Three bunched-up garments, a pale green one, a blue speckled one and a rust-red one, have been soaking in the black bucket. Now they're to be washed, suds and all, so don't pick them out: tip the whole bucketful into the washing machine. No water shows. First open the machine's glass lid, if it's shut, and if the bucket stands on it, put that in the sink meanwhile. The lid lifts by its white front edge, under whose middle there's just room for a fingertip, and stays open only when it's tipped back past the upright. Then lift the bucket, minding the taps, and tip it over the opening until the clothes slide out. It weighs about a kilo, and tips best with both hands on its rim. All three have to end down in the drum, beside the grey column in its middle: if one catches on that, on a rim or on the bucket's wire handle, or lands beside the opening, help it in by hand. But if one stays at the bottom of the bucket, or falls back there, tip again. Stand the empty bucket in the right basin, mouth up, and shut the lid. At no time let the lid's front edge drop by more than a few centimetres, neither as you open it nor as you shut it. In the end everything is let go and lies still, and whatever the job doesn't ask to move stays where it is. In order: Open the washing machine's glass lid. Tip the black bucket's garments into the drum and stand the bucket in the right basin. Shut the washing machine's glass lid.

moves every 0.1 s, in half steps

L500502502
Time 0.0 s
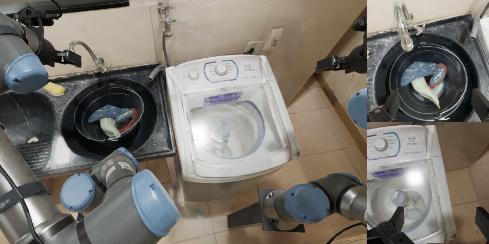C561 R614622368500587549600501499088 L401626378504588547600498495088

L502504509499500506500
L505508522499500514500
L511510535499500522500
L518510547504498528500
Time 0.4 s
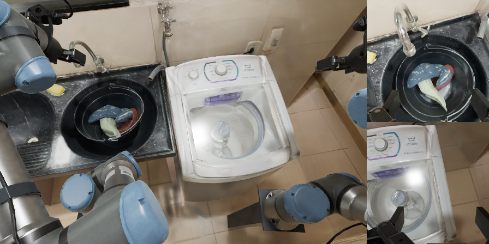C561 R614622368500587549600501499088 L402627383495588547600508495088

L530504558510498529500
L545496565516496530500
L562484571523494527500
L582476567532492523500
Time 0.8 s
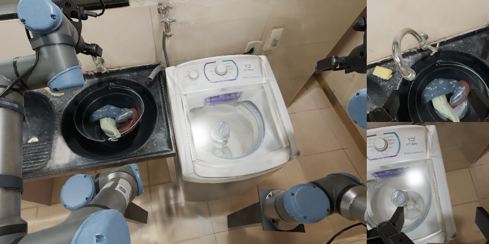C561 R614622368500587549600501499088 L411625395478579557596527500088

L598468558539492519500
L607464544543492511500
L611460528542494505500
L604464512539494498500
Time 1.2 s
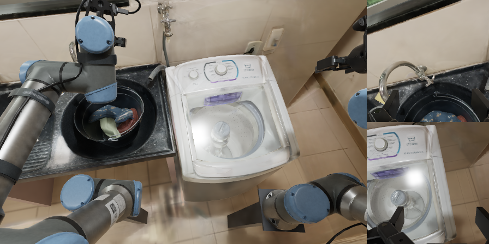C561 R614622368500587549600501499088 L430618402470560574594532513088

L592468502534496495500
L571476495526496495500
L544486495515498495500
L519496498507500497500
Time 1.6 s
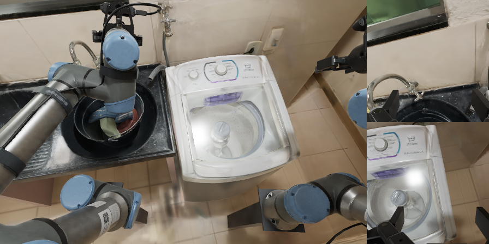C561 R614622368500587549600501499088 L442614402470549582595527519088

L504500499
hold
hold
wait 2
L509506504500502502500
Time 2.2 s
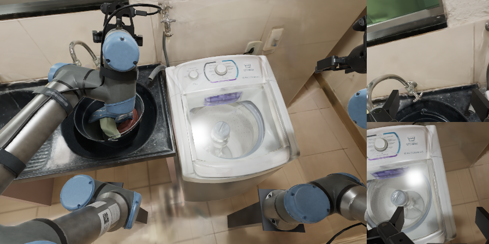C561 R614622368500587549600501499088 L442614402470549582595526519088

L536518514498508508500
L578536525497516516500
L626558532495526521500
L668578527494536527500
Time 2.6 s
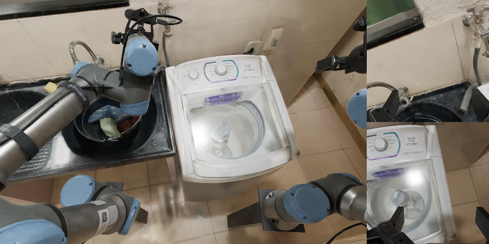C561 R614622368500587549600501499088 L458622406475548584593536507088

L707602510495542534500
L737624484495548540500
L761646449499552543500
L768666407502556546500
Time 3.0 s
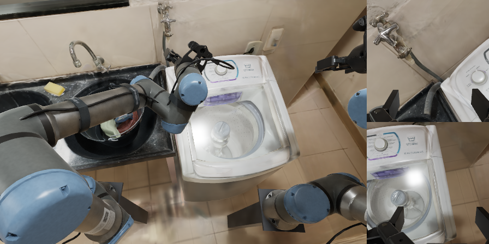C561 R614622368500587549600501499088 L502646401491546588578558478088

L671610429502534529500
L661618400503536531500
L670640359507540534500
L649628371508538530500
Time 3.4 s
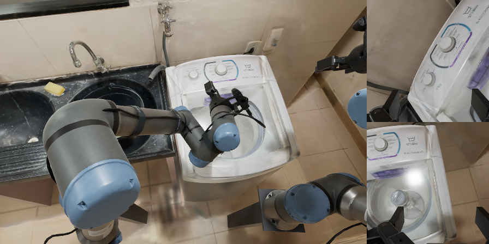C561 R614622368500587549600501499088 L535671380504542590556574463088

L621624359508534528500
L611638328512538531500
L595624345509532526500
L565612351511530523500
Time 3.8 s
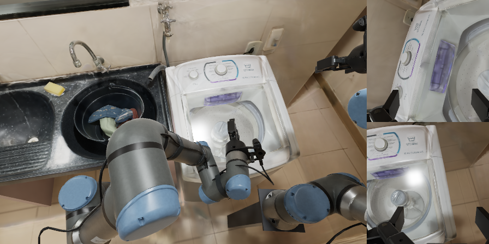C561 R614622368500587549600501499088 L553693353516539591534584458088

L552616337513532523500
L552650290518540531500
L521622329515532524500
L506590370510524519500
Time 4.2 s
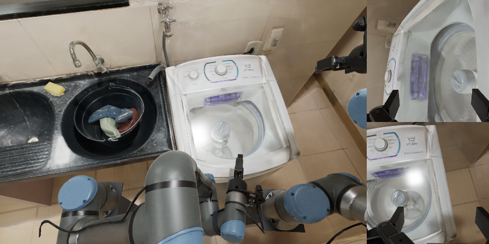C561 R614622368500587549600501499088 L560716321530534589511592461088

L501554422506514511500
L499524467503506505500
L499506494
hold
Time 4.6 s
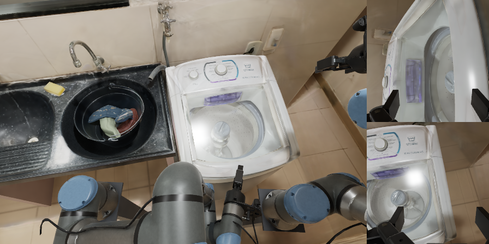C561 R614622368500587549600501499088 L560720314533533589506593463088

hold
hold
L504512501504500501500
L506520501508502502500
L508524500510502500500
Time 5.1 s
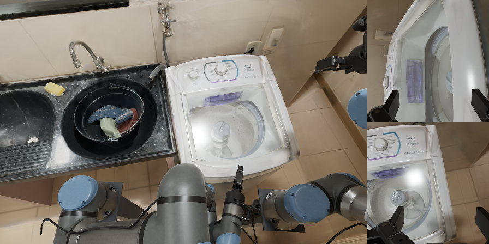C561 R614622368500587549600501499088 L560723314533531589506594466088

L508520500508502500500
L508520500508500500500
L506518501508500502500
L504514501
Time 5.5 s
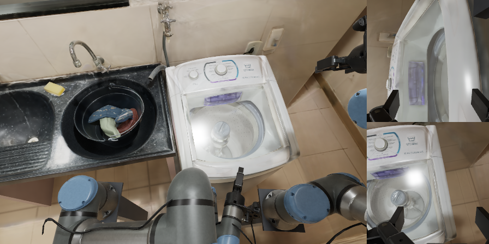C561 R614622368500587549600501499088 L561726314533526591505595471088

L504512501504502501500
L504510499504502499500
L504512499506502501500
L504510501
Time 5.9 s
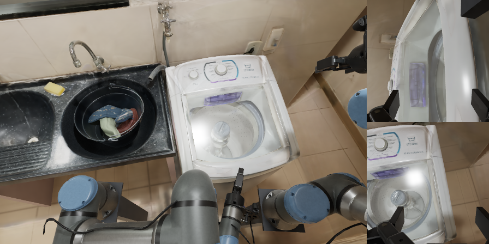C561 R614622368500587549600501499088 L562728314534524591504596473088

L504510501504500501500
L504508501
L502508500504500499500
L502508498
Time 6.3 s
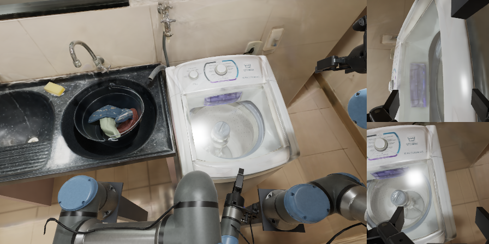C561 R614622368500587549600501499088 L563730315534522591504597475088

L502508498
L502506500502500500500
L502504500
L502504500504502501500
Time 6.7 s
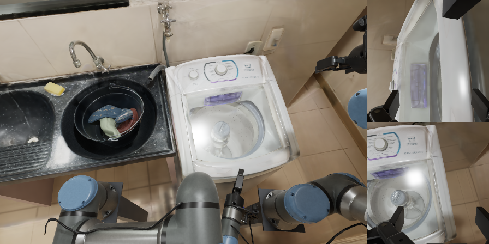C561 R614622368500587549600501499088 L563731315534521592504597476088

L502504500
L502506500
L504506501
L504506501502500500500
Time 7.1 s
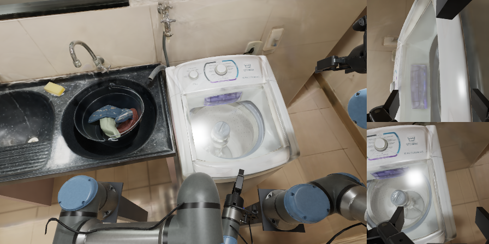C561 R614622368500587549600501499088 L563732315535520592504597477088

L504506501
L502506500504500501500
L502506500
hold
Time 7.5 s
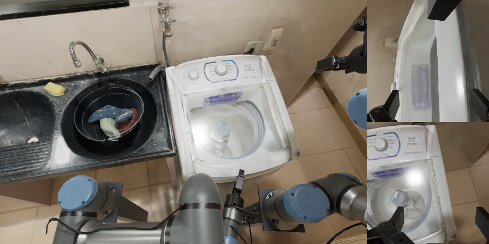C561 R614622368500587549600501499088 L564733315535518592503598479088

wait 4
L499504504
L498508510
L497508516
L498506520
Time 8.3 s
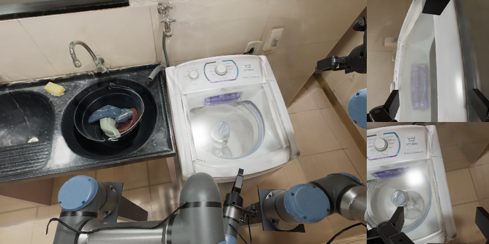C561 R614622368500587549600501499088 L563734316535518592503598479088

L498504518
L496506518
L497504514
L497502512
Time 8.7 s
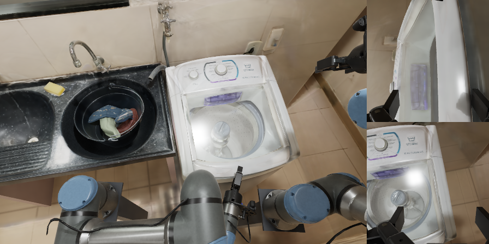C561 R614622368500587549600501499088 L563735319535518592504598479088

L498500508
L498498508
L499494506
L499490504
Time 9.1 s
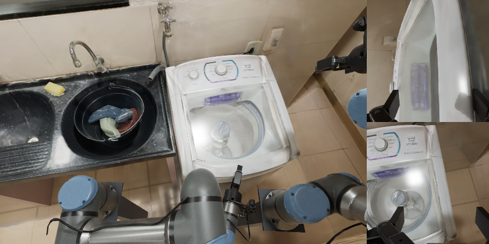C561 R614622368500587549600501499088 L563734320535518592503598479088

L500480500
L501470496
L501462496
L500472498
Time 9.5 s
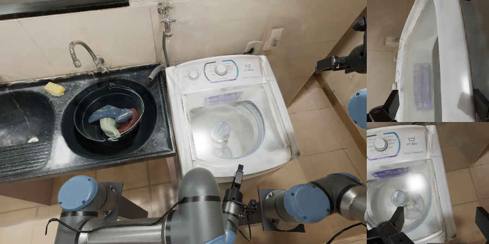C561 R614622368500587549600501499088 L563730320535519592503598479088

L500474498
L500470498
L500460498
L500460500
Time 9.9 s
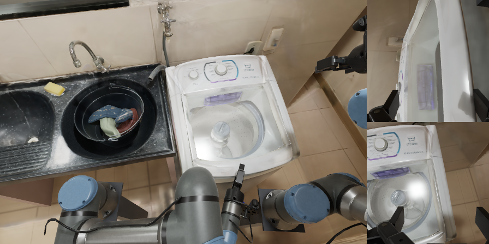C561 R614622368500587549600501499088 L563725319535519592503598479088

L500460500
L500462500
L500462500
L500466500
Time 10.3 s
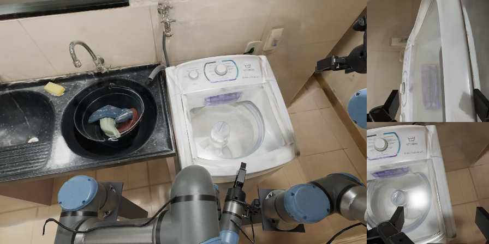C561 R614622368500587549600501499088 L563720319535519592503598479088

L500464502
L500464502
L499460504
L499462504
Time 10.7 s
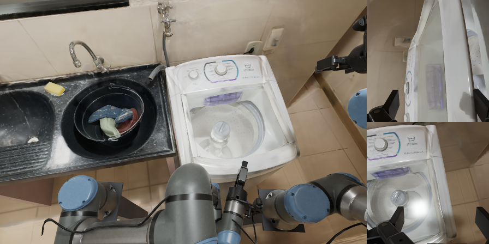C561 R614622368500587549600501499088 L563714319535519592503598479088

L499462504
L499462506
L499462506
L499466506
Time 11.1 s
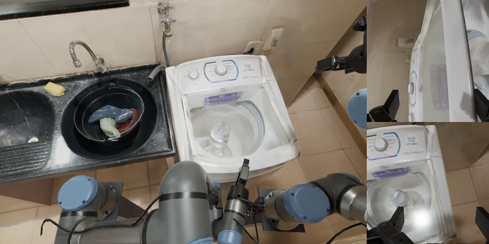C561 R614622368500587549600501499088 L563708319535519592503598479088

L499468506
L498466508
L498462510
L498462510
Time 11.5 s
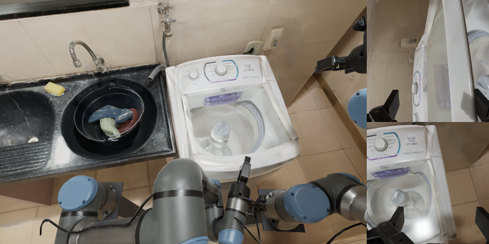C561 R614622368500587549600501499088 L563703320535519592503598479088

L498462510
L498462508
L496462507
L496468507
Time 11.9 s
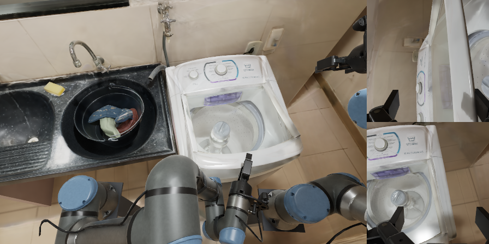C561 R614622368500587549600501499088 L563697321535519592503598479088

L496468509
L498468510
L497464512
L497464512
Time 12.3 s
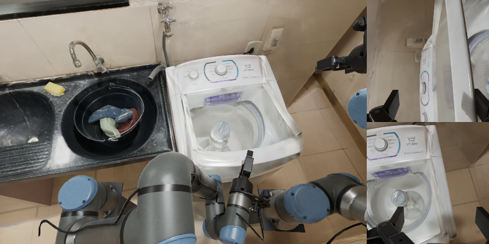C561 R614622368500587549600501499088 L562691322535518592503598479088

L497462512
L497462512
L497464514
L497468512
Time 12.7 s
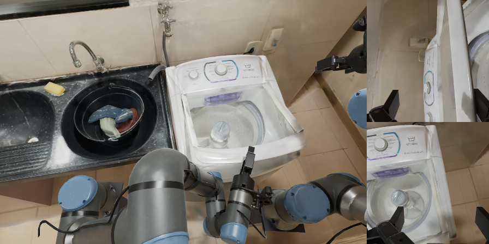C561 R614622368500587549600501499088 L562686323535518592503598479088

L495470513
L495468513498500498500
L495466515
L497466516496498499500
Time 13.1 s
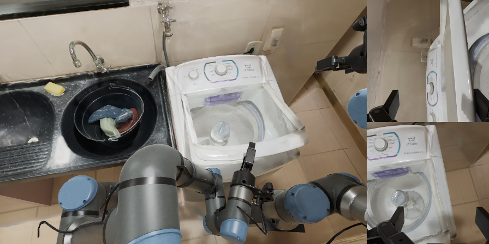C561 R614622368500587549600501499088 L562680325536519591504598478088

L496466518
L496464518496498499500
L495466515
L495470513497500497500
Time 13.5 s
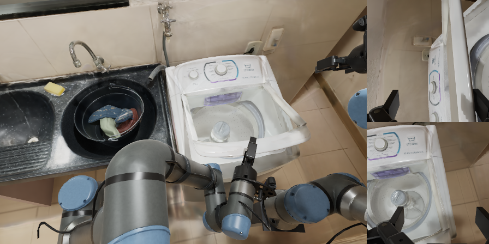C561 R614622368500587549600501499088 L562675328535521591504597476088

L495472515495500497500
L496470518492500498500
L496468520492500498500
L495468521494500499500
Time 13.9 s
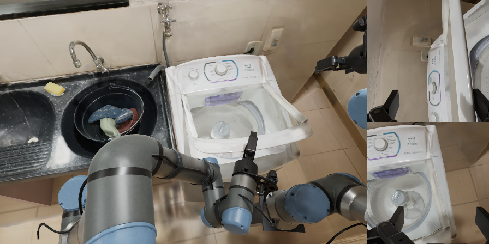C561 R614622368500587549600501499088 L561670330536525590504596472088

L493470521495498497500
L493470521492498498500
L494470519492498498500
L494472517494500499500
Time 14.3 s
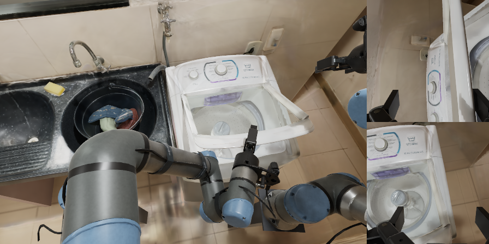C561 R614622368500587549600501499088 L561665333536528589505594468088

L494474517494500499500
L493474521492500498500
L493470523492498498500
L493472523494498499500
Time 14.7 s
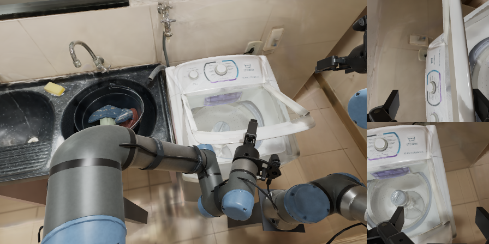C561 R614622368500587549600501499088 L560661336536532588506593463088

L495472523494498499500
L495470523493500496500
L495468523493500496500
L496474520495500497500
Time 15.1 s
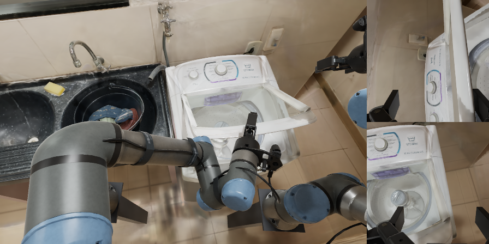C561 R614622368500587549600501499088 L559657340536536586507591459088

L496476520494500499500
L495474521494500499500
L492470525492498498500
L492472525492498498500
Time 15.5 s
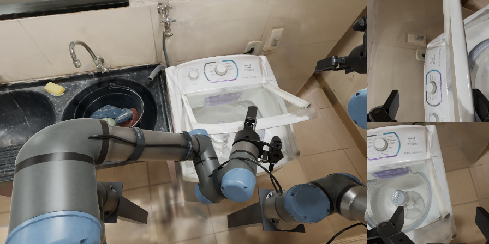C561 R614622368500587549600501499088 L559653343536539584507589455088

L492472527493498496500
L494472527493500496500
L494472525492500498500
L495476521
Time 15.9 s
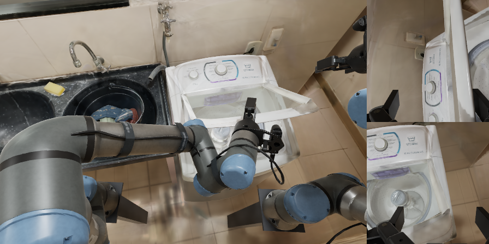C561 R614622368500587549600501499088 L558649348537543582508587451088

L495476521494498499500
L495476523495498497500
L494474527493498496500
L494474527495500497500
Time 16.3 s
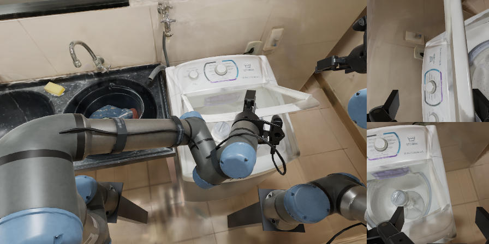C561 R614622368500587549600501499088 L557645352537546581509585447088

L494474527492500498500
L494474527492500498500
L492474527492500498500
L493478523
